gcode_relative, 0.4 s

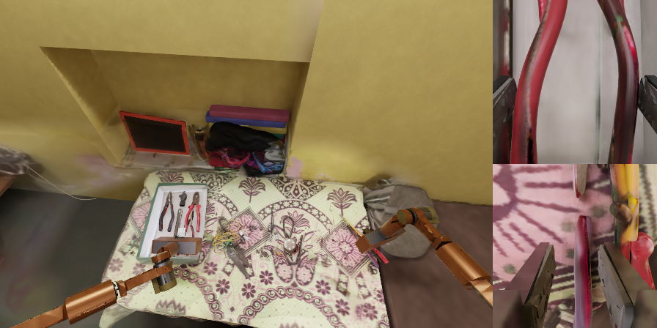R 585 -491 37, 0 0 -100, 37 -93 0, 20. L 598 245 63, 50 0 -87, -1 -100 0, 57. Base. Camera 255 1 995, 62 0 -78, 1 -100 0

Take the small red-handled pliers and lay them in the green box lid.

T1 G91 G1 X-0.3 Y0.5 Z-17.3 A0.1 B0.0 C0.0 S17.9
T2 G91 G1 X-0.3 Y-1.1 Z-30.1 A0.0 B0.0 C0.0 S16.1
